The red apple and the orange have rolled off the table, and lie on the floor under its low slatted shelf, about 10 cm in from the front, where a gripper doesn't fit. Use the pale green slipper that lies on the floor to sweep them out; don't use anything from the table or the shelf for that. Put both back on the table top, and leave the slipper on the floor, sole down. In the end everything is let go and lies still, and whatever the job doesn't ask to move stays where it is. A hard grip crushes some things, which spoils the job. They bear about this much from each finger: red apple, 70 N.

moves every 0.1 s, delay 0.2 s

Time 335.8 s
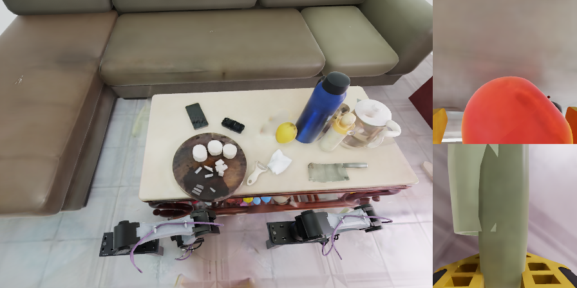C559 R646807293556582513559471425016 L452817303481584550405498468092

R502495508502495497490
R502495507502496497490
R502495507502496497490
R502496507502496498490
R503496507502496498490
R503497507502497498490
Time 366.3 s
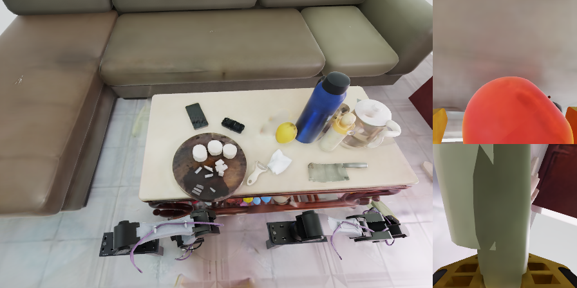C559 R734786308578544545528412538016 L452817303481584550405498468092

R503497500
R503497499
R503497499
R503497500499500500490
R502497500498499500490
R502498500497499499490
R501499500496498499490
R501500500496498499490
R501500500495498499490
R500503499496500500490
R498506498496501502490
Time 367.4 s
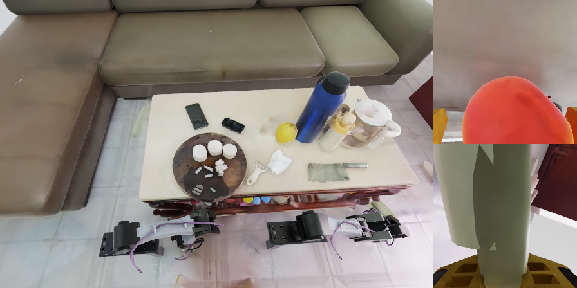C559 R734786308578543545525412541016 L452817303481584550405498468092

R499507496496503502490
R499508495496504502490
R500507494496505502490
R500506494496505502490
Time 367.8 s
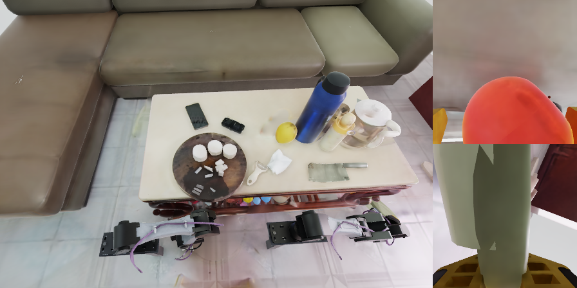C559 R735786308578544545524413543016 L452817303481584550405498468092

R501505494496505501490
R501504494496506501490
R502503495496505500490
R502503495496505500490
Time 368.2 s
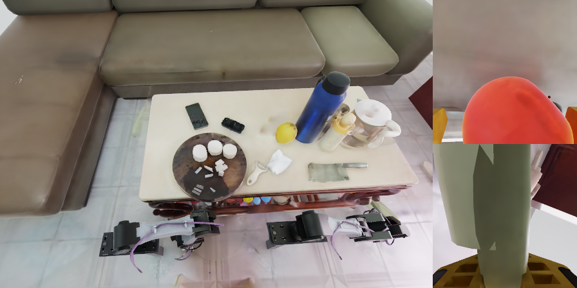C559 R736786306580544540526414544016 L452817303481584550405498468092

R501503496497505500490
R501503497497504500490
R500503499497503500490
R500502501
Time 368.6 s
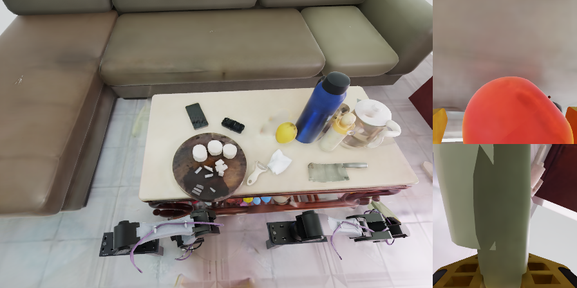C559 R736786304581545537527414544016 L452817303481584550405498468092

R499502502
R499502502
R499502503
R499502502
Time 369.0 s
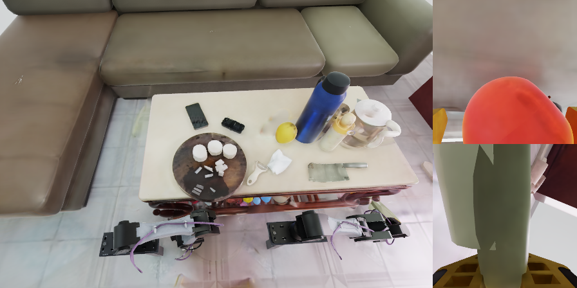C559 R737786303582545534528415545016 L452817303481584550405498468092

R499501501
hold
hold
R499502500
